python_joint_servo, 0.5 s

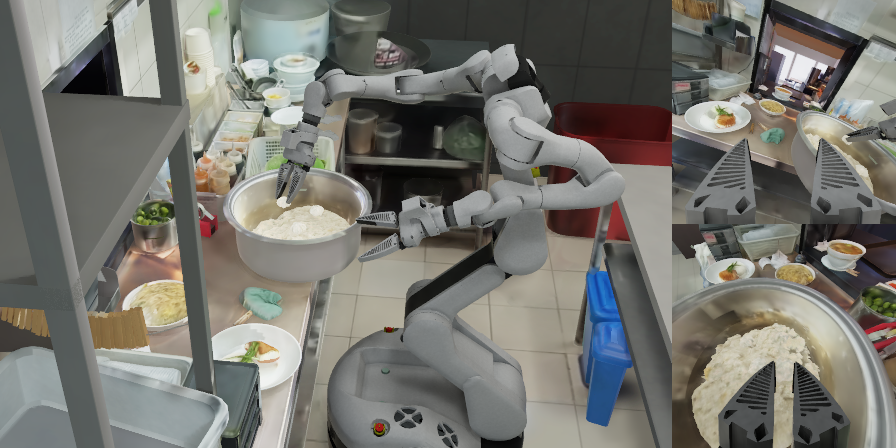R joints -16 -39 -49 -95 21 -66 50, 485 -59 164, 27 48 -83, 87 -49 1, 31. L joints 142 -18 -10 -168 -18 31 -11, 218 261 239, 93 0 -36, 13 -94 33, 119. Base. Camera 66 2137 1491, 10 -84 -54, -99 -12 0
right.servo_j([-0.279, -0.676, -0.863, -1.650, 0.369, -1.145, 0.866])
right.gripper.move(0.031)
left.servo_j([2.471, -0.321, -0.168, -2.936, -0.315, 0.546, -0.198])
left.gripper.move(0.119)
base.move(0.000, 0.000, 0.000)

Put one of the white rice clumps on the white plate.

right.servo_j([-0.276, -0.678, -0.862, -1.653, 0.373, -1.149, 0.869])
right.gripper.move(0.030)
